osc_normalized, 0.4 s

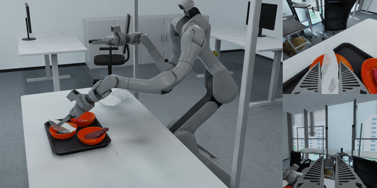R 567 -181 462, 87 50 3, 50 -87 0, 35. L 750 215 94, 67 -32 -67, -43 -90 0, 57. Base. Camera 535 1901 864, -13 -93 -34, -99 13 0

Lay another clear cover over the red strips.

[0.000, 0.000, 0.000, 0.000, 0.000, 0.000, 0.40, -0.017, 0.010, 0.128, 0.000, -0.007, -0.002, 0.04, 0.000, 0.000, 0.000]
